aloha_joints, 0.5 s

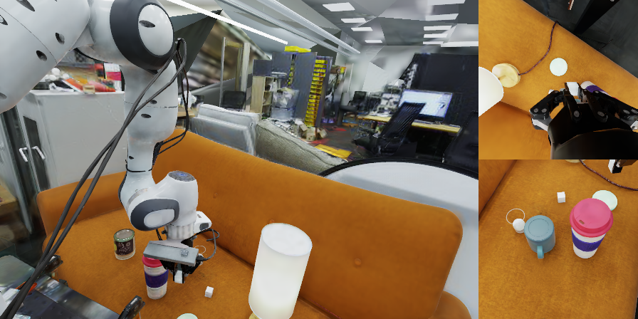R joints -10 46 3 -139 24 184 -47, 405 -84 187, -2 1 -100, -24 97 1, 24. Camera -60 -426 791, 88 34 -34, 38 -92 8
[-0.180, 0.806, 0.055, -2.420, 0.420, 3.209, -0.826, 0.28]

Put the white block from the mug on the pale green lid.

[-0.282, 1.071, 0.102, -2.248, 0.429, 3.331, -0.771, 0.00]
